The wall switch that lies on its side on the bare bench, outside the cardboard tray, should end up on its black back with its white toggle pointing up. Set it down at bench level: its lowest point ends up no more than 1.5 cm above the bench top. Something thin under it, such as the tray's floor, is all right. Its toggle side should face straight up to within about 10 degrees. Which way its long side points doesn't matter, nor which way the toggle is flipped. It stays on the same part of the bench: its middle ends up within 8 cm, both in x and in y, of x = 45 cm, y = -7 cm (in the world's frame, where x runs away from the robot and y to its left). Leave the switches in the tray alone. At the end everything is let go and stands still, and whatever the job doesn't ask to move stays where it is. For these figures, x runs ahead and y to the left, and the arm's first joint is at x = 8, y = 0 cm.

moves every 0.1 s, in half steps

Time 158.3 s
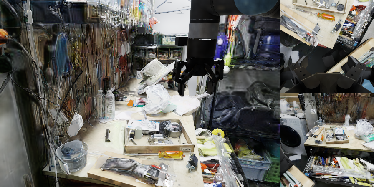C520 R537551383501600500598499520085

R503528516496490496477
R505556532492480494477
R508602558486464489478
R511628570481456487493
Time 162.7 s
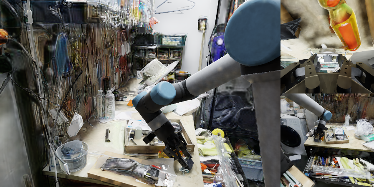C520 R542623402561570464551500586045

R500478498504498508490
R500474494511494520490
R500480490515490527490
R499484484524482549490
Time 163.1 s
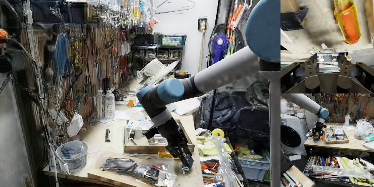C520 R542620400553580472546500589045

R499482482531478563490
R501482482533476575490
R501484484531476577490
R501494484527476577490
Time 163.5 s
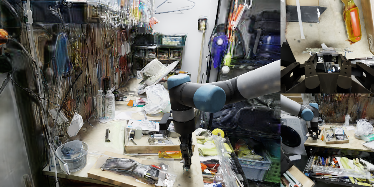C520 R543617397514599494533501595045

R501498484525476577490
R502504488521476577490
R502506490519476579490
R502514494515476581490
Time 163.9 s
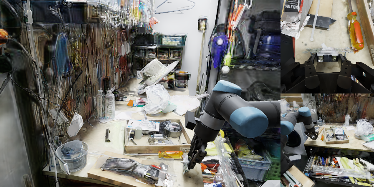C520 R543618394472596504519501598045

R502518496513476582490
R502520498511478572490
R502518500508482560490
R502516500504486544490
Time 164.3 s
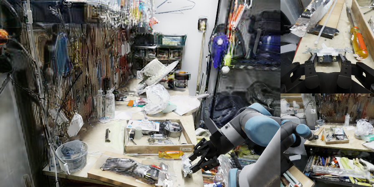C520 R543622394429570503504500600045

R502514500501490534490
R500514500501494518490
R500516500500498506490
R500514500
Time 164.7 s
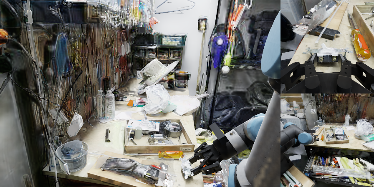C520 R543625394422562500500500600045

R500510500
R498504500
hold
hold
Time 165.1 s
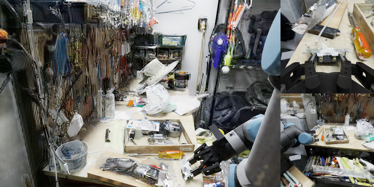C520 R543625394422562500500500600045

hold
hold
R500500500500500502517
R500500500500500502517
R510496500500500500517
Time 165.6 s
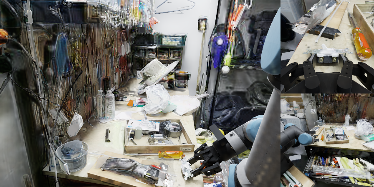C520 R543625394421562500500500600055

R518492499500500500513
R526482501
R526478501
R532458503
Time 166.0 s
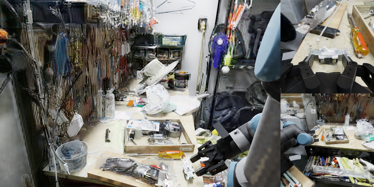C520 R547622393421561500500501600062

R536446503
R536426505502500498523
R532420503502500498523
R524422503502500498522
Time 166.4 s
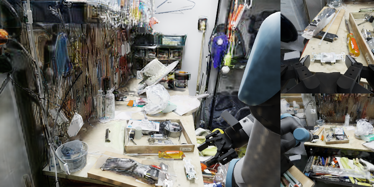C520 R553610393421562500500500600080

R520430503502500500509
R512458504
R508480502
R504498502
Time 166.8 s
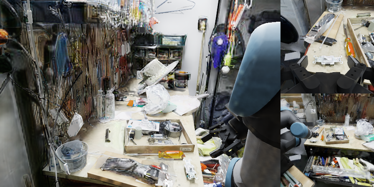C520 R554603393421562500501500600085

hold
hold
hold
hold
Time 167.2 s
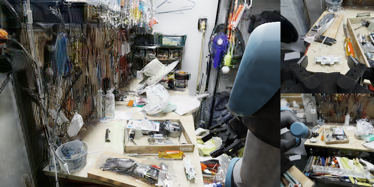C520 R555603394421562501500500600085

hold
hold
hold
hold
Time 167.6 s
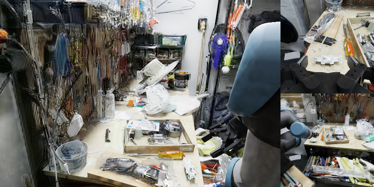C520 R555603394421562501500500600085

hold
hold
hold
hold
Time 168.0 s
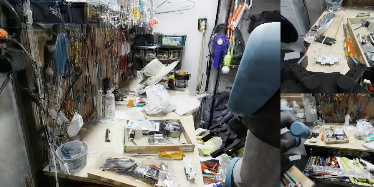C520 R555603394421562501500500600085

done
